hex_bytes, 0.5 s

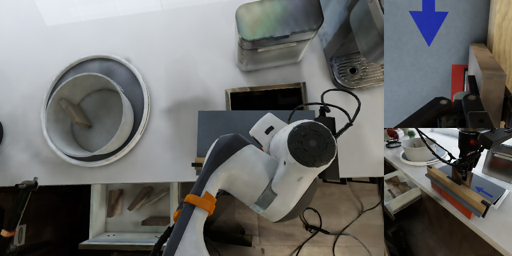R 124 718 52, 2 100 3, -4 3 -100, 17. Camera 881, -16 97 18, 99 16 0

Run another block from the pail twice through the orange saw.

6637FE7EF800800800FFC
